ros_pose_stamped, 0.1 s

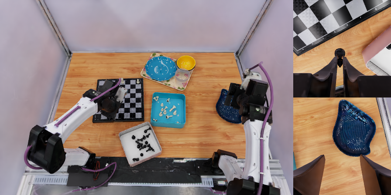R 254 -369 221, 73 -18 -65, -24 -97 0, 60. L 223 198 103, 28 -14 -95, -46 -89 -1, 9. Camera -169 11 958, 51 2 -86, 2 -100 -2
right_pose: {position: {x: 0.2541, y: -0.3691, z: 0.2209}, orientation: {x: 0.902, y: -0.110, z: 0.414, w: 0.052}}
right_gripper: {position: 0.0600}
left_pose: {position: {x: 0.2227, y: 0.1978, z: 0.1033}, orientation: {x: 0.959, y: -0.233, z: 0.157, w: 0.034}}
left_gripper: {position: 0.0086}

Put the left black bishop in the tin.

right_pose: {position: {x: 0.2541, y: -0.3692, z: 0.2209}, orientation: {x: 0.902, y: -0.110, z: 0.413, w: 0.052}}
left_pose: {position: {x: 0.1823, y: 0.1646, z: 0.1130}, orientation: {x: 0.919, y: -0.363, z: 0.145, w: 0.053}}
left_gripper: {position: 0.0000}
